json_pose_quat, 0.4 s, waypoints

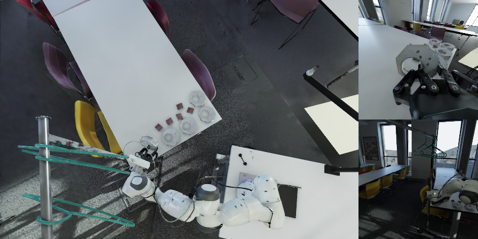R 674 -164 105, -18 -92 -34, -98 15 10, 44. Camera 469 -36 1442, 6 -25 -97, -98 -22 0
{"arm": {"position": [0.674, -0.164, 0.105], "rotation": [0.464, 0.554, -0.602, 0.341], "gripper": 0.044}}

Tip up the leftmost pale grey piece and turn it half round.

{"arm": {"position": [0.664, -0.160, 0.093], "rotation": [0.261, 0.635, -0.702, 0.189], "gripper": 0.005}}
